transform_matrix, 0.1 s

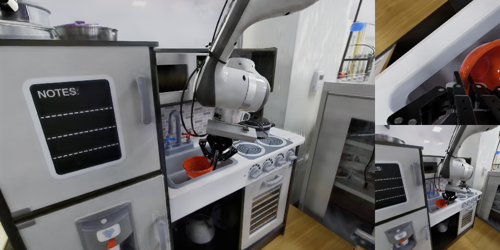R 567 -16 -8, 13 19 -97, 62 75 23, 8. Camera 155 340 325, 80 -51 -32, -55 -83 -4
matrix: -0.777 0.615 0.130 0.567 0.629 0.755 0.187 -0.016 0.017 0.227 -0.974 -0.008; gripper: 0.008

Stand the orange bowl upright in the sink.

matrix: -0.782 0.603 0.157 0.582 0.623 0.756 0.199 -0.017 0.002 0.253 -0.967 -0.023; gripper: 0.000
